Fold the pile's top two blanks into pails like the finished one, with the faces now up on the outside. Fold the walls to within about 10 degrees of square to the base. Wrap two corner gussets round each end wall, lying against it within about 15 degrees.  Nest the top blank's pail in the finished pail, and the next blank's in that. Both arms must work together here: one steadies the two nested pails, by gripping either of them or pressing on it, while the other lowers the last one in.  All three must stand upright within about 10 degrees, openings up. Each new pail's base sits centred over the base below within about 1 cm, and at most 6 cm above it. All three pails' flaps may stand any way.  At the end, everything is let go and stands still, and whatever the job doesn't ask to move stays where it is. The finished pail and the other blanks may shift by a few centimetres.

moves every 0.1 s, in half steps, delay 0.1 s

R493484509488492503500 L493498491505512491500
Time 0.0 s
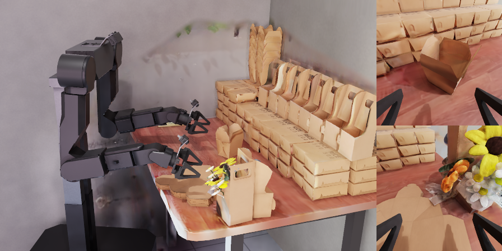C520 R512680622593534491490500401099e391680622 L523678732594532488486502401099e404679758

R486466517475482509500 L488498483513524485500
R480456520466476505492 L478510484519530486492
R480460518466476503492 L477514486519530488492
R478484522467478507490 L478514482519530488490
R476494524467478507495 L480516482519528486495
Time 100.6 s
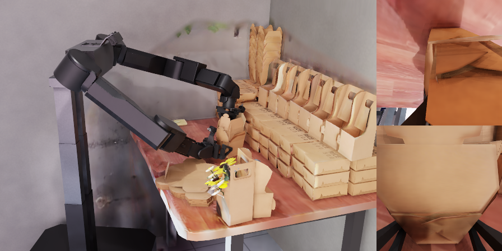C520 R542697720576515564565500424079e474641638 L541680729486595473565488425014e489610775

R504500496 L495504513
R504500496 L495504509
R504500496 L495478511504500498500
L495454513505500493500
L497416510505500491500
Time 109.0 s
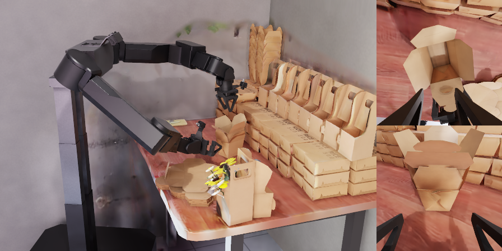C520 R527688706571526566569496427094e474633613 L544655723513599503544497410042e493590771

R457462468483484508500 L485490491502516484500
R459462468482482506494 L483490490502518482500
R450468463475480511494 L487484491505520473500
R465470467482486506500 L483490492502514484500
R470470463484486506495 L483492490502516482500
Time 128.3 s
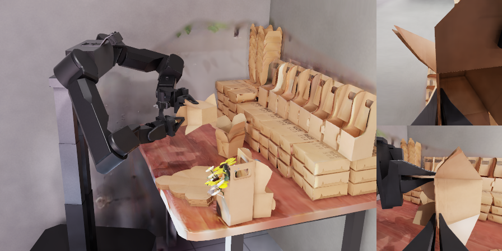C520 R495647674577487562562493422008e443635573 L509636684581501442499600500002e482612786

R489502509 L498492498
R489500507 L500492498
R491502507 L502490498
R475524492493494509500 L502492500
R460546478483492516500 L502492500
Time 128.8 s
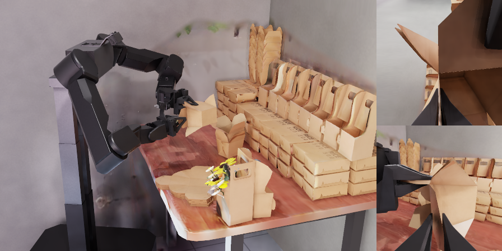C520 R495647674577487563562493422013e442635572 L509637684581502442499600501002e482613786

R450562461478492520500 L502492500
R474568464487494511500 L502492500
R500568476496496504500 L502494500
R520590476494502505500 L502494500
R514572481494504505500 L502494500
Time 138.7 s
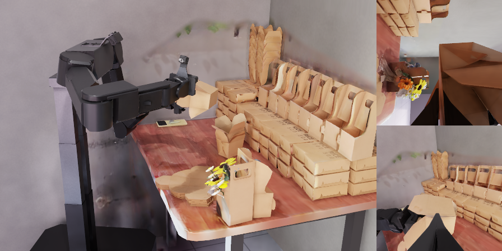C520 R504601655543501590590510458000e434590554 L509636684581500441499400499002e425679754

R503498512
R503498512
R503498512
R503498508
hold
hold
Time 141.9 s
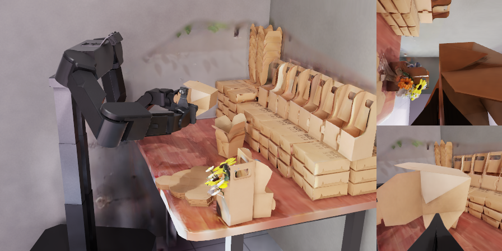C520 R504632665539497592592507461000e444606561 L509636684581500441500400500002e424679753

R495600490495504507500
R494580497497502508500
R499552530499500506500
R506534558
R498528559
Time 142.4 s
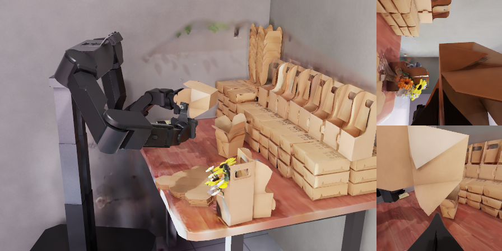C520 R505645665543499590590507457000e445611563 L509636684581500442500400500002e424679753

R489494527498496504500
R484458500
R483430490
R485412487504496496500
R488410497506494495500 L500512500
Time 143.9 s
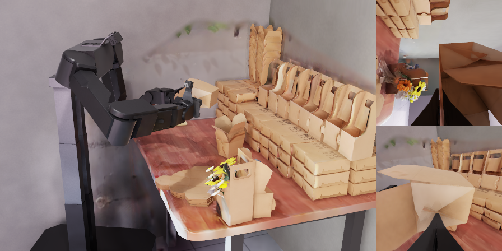C520 R507627672541500591591509459000e449605564 L509635685582499442499400500002e425679753

R488500439
R491504447
R486504459
R490508459
R492510461
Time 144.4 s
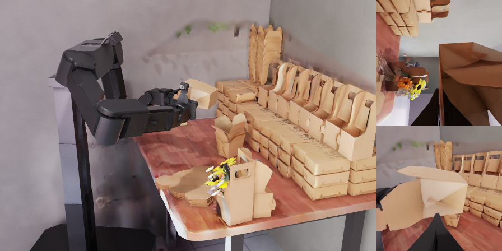C520 R504626662540499592591510461000e442602559 L509636684581499441499400500002e424679753

R493512469
R493512471
R493512471
R495514470
R495514470
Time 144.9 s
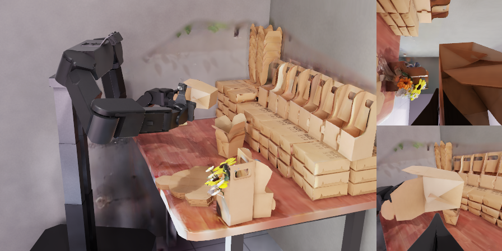C520 R502626658539499592592509461000e438600557 L509636684581499441499400500002e424679753

R495516472
R498516476496506502500
R500516482496504502500
R497516486
R499514486
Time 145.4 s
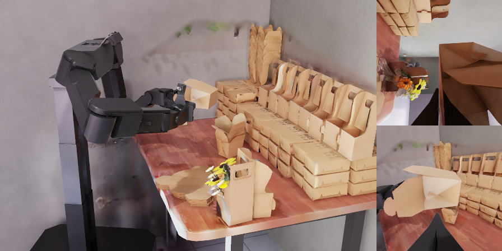C520 R501625656540499592591509461000e436600556 L509636684581499441499400500002e424679753

R499516486
R499514488
R499512492
R500506496
hold
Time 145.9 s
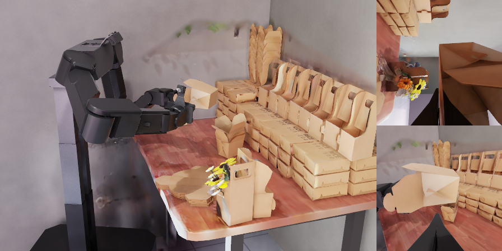C520 R501627654541500591591509460000e435600556 L509636684581499441499400500002e425679753

hold
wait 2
R500516504500504500514 L512498519511506509499
R503530506498506500508 L524494536522514518499
R500540516498504502511 L540464562527512509499
R500538524498504502500 L543458570527510507499
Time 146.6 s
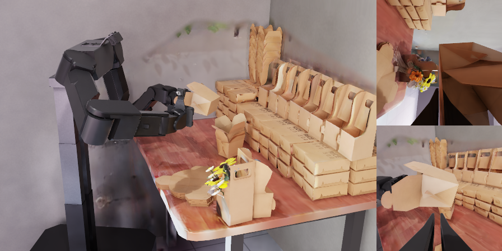C520 R503631653545501589589507455008e435601556 L510639686574516435512401490002e432676756

R499540532500504502510 L536474563525512514499
R498542542500502502508 L538476563525512514499
R499544546500500502512 L545480566528510515499
R501542546500502502508 L549488566528510519499
R505544548500504502512 L548488564526510520499
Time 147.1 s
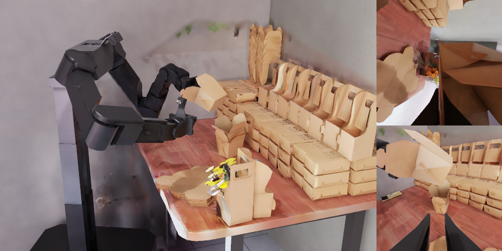C520 R505641657551504586585506448022e439607559 L516635698559541430524409467002e455661771

R505548550498502502509 L546494564528510521499
R509552553498504502514 L540502560529510525499
R513552555498506502510 L542502562529508525499
R512556561500504504514 L544500562527508528499
R514556565498504502510 L544504564527506529499
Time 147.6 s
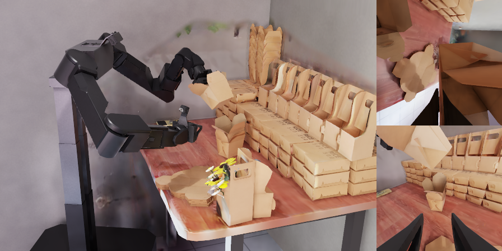C520 R509653665558507581581505442041e446616565 L524633709538565434535424445002e470637786

R518558565498506502515 L544504564525504528499e530392537
R517554567498506502511 L540506560523504528499e525400526
R509540553498502502507 L528508543516500521499
R509538555500502502512 L529508547516496519499
R519544554498506500511 L527506548514500523499
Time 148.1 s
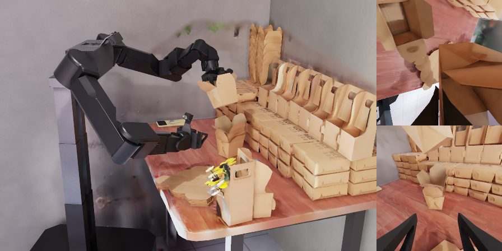C520 R513664676563509577577504436059e453627576 L530633718517581444545443431002e477613792

R516548563498504502507 L531504549514498521499
R513544569498504502513 L531502551514494519499
R518544565498506500512 L525508548512494523499
R519550568498506502508 L529508547512496523499
R517550573498504502512 L531506545510494521499
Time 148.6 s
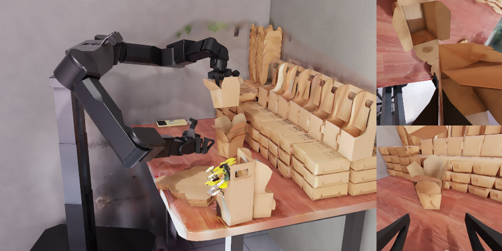C520 R519675687569511572572502431077e459636588 L534635724498587451552459425002e481597792

R519548572498504500512 L528510541510490521499
R521544568498506500507 L523510532508492521499
R513530551 L518506516507496513499
R508524545498502500511 L517502512507496509499
R512520539498504500511 L513502511505496508499
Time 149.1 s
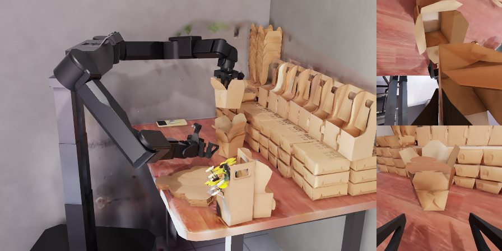C520 R524685698573513568568501427090e463644603 L538636731485588455561473425002e484587788

R508520545500502500508 L515504513505496508499e508470483
R501514548 L511502509503498506499e506470483
R502512536 L513500513506496503499
R503510530500500500500 L509498507502496504499
R499508530 L506500503
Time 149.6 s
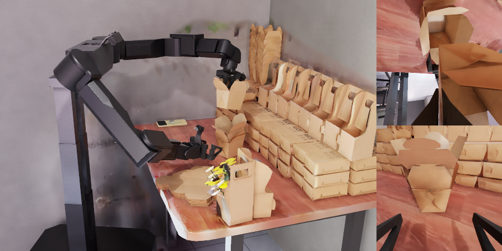C520 R528690703575514565566500425098e464646610 L540638733480588457564478426002e486583784

R495506535500498502500 L506498503502498504499
R497506534 L506498503
R499506532502500500500 L508498503502498504499
R497504528 L506498501
R492500525 L506496503
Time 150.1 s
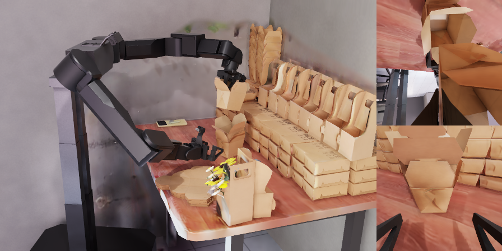C520 R529692705575515564565499424098e465647613 L540638733477587456566481427002e487582783

R494494521 L504494502
R496494520 L504496502
R496494520 L504496502
R496494520 L504498502
R496492517
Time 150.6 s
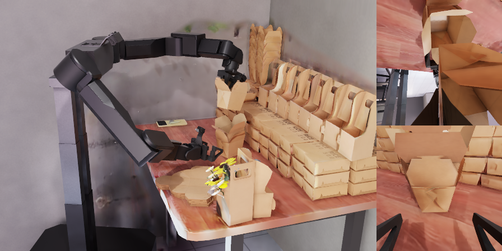C520 R528692707575515564565500424098e465648614 L541638734477587457566482427002e487582782

R497496510
R498498504
R500496504
R500496504
hold
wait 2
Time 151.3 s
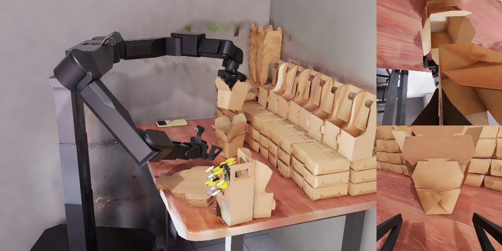C520 R528692708575514565565500424098e465648616 L541638734477587457566482427002e487581782

hold
R520512518 L500506496506500495499
R538522534500502500500 L499510494511500493499
R539522530 L495508488508502495499
R540512518 L492508483508504495499
R543510504 L495510486508502495499
R548510501496506498500 L494510484506504495499
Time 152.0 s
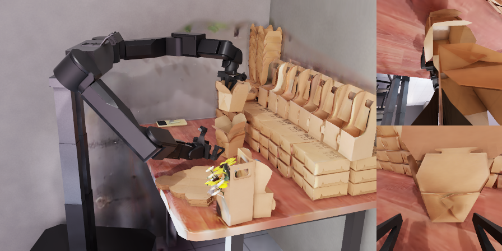C520 R533697716574515565566501425098e467648627 L542640734483592466566485427002e488582781

R539500508 L494508484504504496499
R533496507 L492510485506502495499
R530496501 L492514485506502495499
R530496497 L490516483504504498499
R528492499 L490516485504502498499
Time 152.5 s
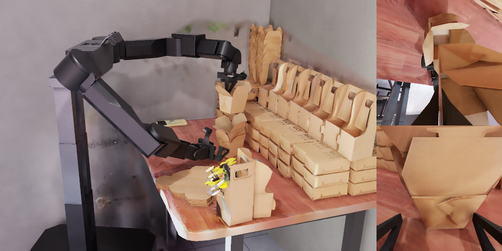C520 R537698720574515565566500425098e469648633 L542641733487595472566487426002e488582780

R526492499502502500489 L493516487508502495499
R524490498502502500489 L492516485508502495499
R521490492500504498479 L490514481506504497499
R517490492500504498486 L490512483
R515490492502504498492 L491510489
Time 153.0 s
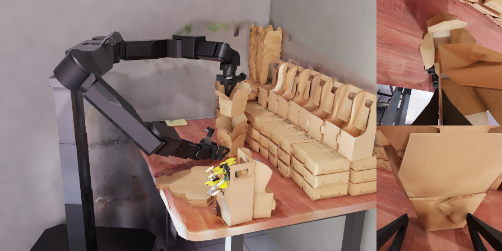C520 R539699721574516565566500425077e470647635 L542643732492597479565489425002e489584779

R515490492 L491508495
R513490493 L493508495
R510494495 L493506495
R508494497 L493506495
R506496497 L494506497
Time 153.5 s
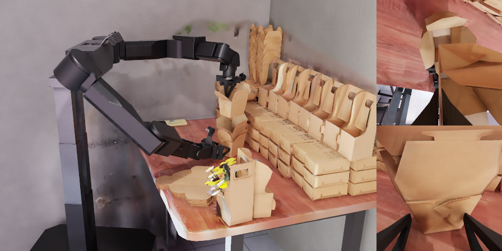C520 R540698720575515564565500424073e470647635 L542643731491597479564489424002e489584778

hold
hold
hold
hold
R498504498500500500519
R496506496500500500519
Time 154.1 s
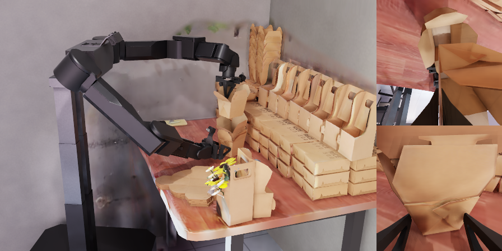C520 R541697720575514564565500424076e470647635 L541644730491597478564489424002e489585779

R499512494498496500520
R505518493498494502510
R509518489498498500506
R512510497
R507506509
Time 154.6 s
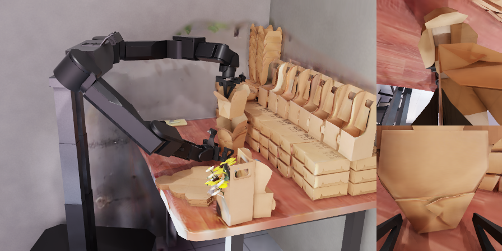C520 R542699719574514565566500425098e470646636 L541644730491597478564489424002e489585779

R508502515
R509500511
R511502507
R506506499
R502504498
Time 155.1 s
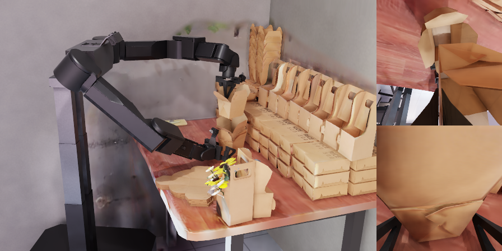C520 R544699721574514566566500425098e471645640 L541644730491597478564489424002e489585779

hold
R498504498
R498504498
R498504498
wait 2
R500502498498500500483 L506502503
R500502498498500500483 L513502505502498500499
R500500500500500500490 L515504507
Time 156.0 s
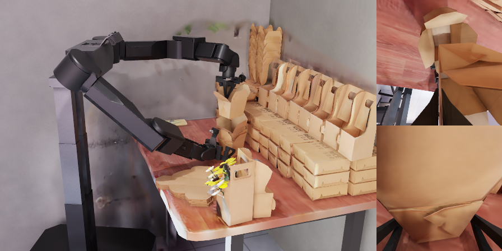C520 R544699721574514566566500425086e471645641 L542644730491597478564489424002e489585779

R500500500500500500490 L517504506502496500499
R500502498500500500490 L517506504
R500500498500500500492 L514506501
R500502498500500500493 L508504497
R500500500500500500493 L503502492
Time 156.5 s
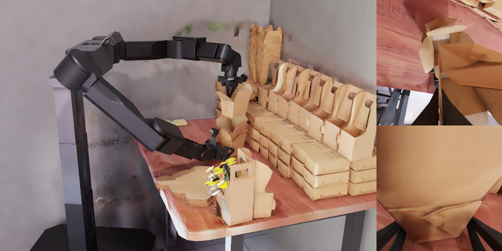C520 R544699721574514566566500425078e471645641 L544644733492597478566489426002e489585778

L503502490
L503500490
L503502490
L503500492
hold
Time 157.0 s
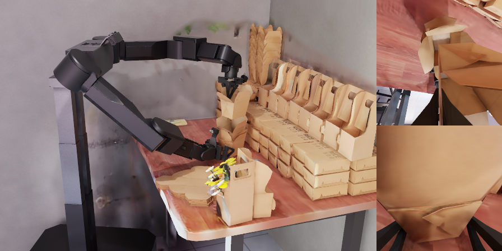C520 R544699721574514566566500425078e471645641 L544645732491597479565490425002e490585777

hold
hold
hold
hold
hold
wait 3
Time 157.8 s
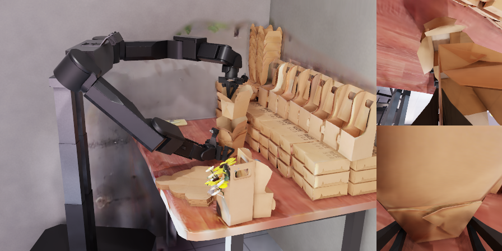C520 R544699721574514566566500425078e471645641 L545645732491597479565490425002e490585777

hold
L490512503500492500499
L482524504500484500499
L480540496494488503499
L482554498494494505499
L488552503496494502499
L494540503
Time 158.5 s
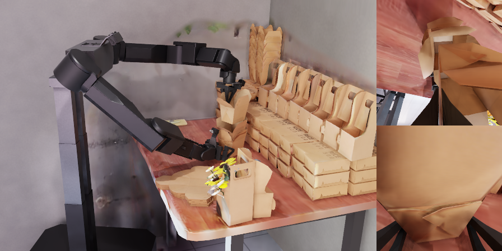C520 R544699721574514566566500425078e471645641 L543652732494598479571490431002e490592778

L492532503
L494528505
L496524502
L496524502
L496518502
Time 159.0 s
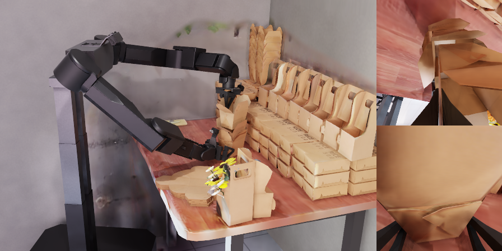C520 R544699721574514566566500425078e471645641 L543658732494598479572490431002e489598779

L496518500
L496520500
L496524498
L496520498
L496512498
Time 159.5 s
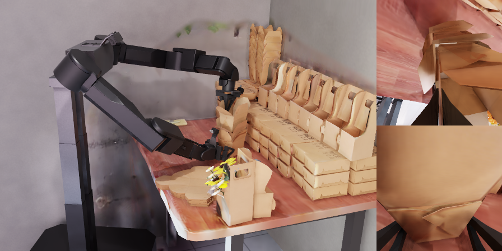C520 R544699721574514566566500425078e471645641 L543661733494598479572490431002e489600779

L498506498
L498506498
L498506498
L498506498
L496506498
L498504500
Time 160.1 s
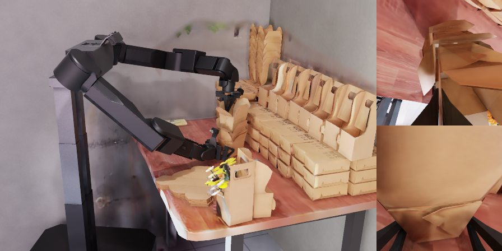C520 R544699721574514566566500425078e471645641 L543662732494597478572489432002e489601779

hold
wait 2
L500510500
L498518500
L496518500
L498518500
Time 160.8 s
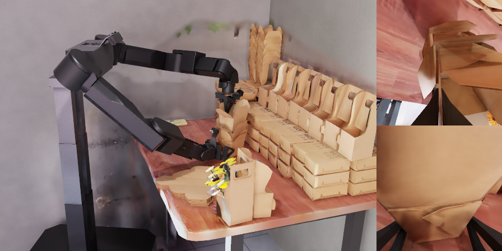C520 R544699721574514566566500425078e471645641 L542664733494597478572489432002e488603779

L502514498
L500516498
L498518500
L498520502
L498522502
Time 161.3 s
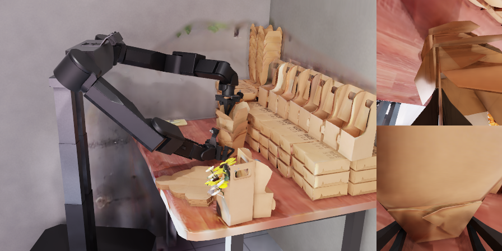C520 R544699721574514566566500425078e471645641 L543666732494597477572488432002e488605779

L496522502
L494520503
L494518503
L494518503
L494518503
L494516505
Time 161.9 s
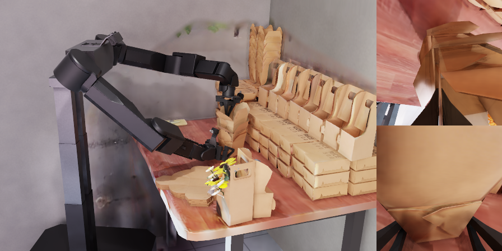C520 R544699721574514566566500425078e471645641 L543667732495597477572488432002e488606778

L494514505
L494514505
L494514505
L494512505
L494512503
L494512503
L494512505
L494512503
L494510503
L494510503
L494510503
L494510503
L496510502
L496510502
L494510503
L494510503
L494510503
L494510503
L498506502502498502514
L500502500502498502514
L498480500497500506511
L496454502491502509500
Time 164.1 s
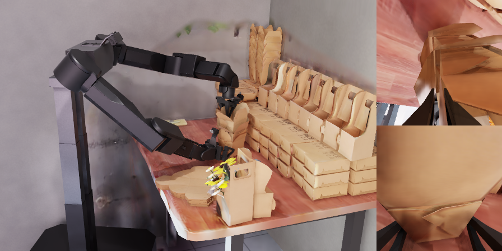C520 R544699721574514566566500425078e471645641 L543668732493597477573489432013e488605778

R500500500500500500522 L501426508489502509500
R500500500500500500522 L510402515487502507500
R500500500500500500516 L517414528492498501500
R491498493 L513420533494496503500
R483498486 L502420524491498507500
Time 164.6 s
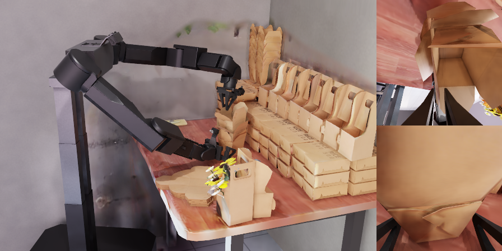C520 R544699721574514565566500425098e471645640 L541656731482593468572490431014e490595778

R479498486 L509422525494498503500
R473500472 L512432521494496497500
R465502469 L506456522
R457504474 L504464518498498500500
R460508482 L503464514e495466507
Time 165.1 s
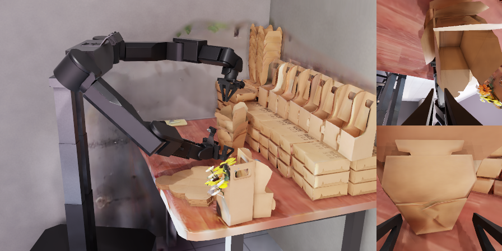C520 R541696716575513565565499424098e470646632 L540647732477590464572491431014e489587778

R465506489 L507462513
R471506491 L507464511498498496500
R473510489 L505470510
R476512484 L505470512
R475512486 L505466512
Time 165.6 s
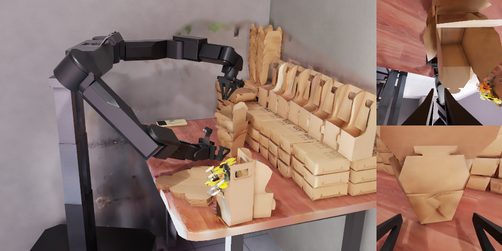C520 R537695714575513565566500425098e469647626 L540645733476590463572492431014e489585778

R475510486 L507466511
R477512492 L505468512
R481512496 L505472512
R487514495 L505474512
R487512495 L505474512
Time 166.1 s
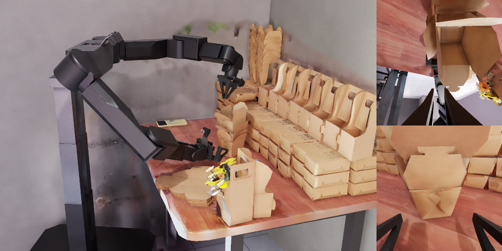C520 R535695712575513565566500425098e468647623 L540644733476590463572492431014e489584778

R487514495 L505474512
R487514495 L503480510
R491512495 L501490506
R496506498
hold
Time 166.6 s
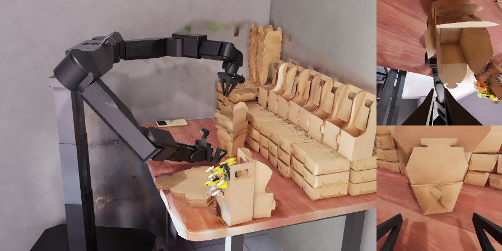C520 R533697712574514566566500425098e467648623 L541641734478590462573490433014e489582779

hold
hold
hold
hold
hold
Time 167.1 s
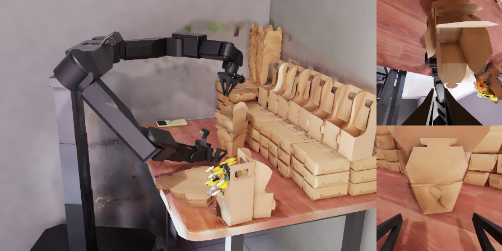C520 R533697711574514566566500425098e467648623 L541641734478590462573490433014e489582779

hold
hold
hold
hold
hold
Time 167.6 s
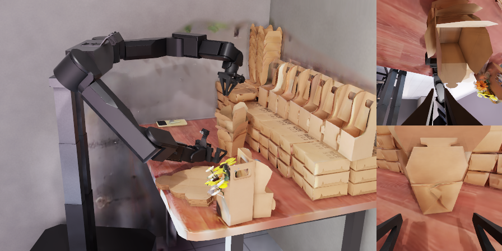C520 R533697711574514566566500425098e467648623 L541641734478590462573490432014e489582779

hold
hold
hold
hold
hold
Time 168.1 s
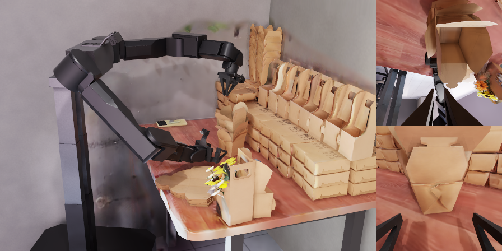C520 R533697711574514566566500425098e467648623 L541641734478590462573490432014e489582779

done
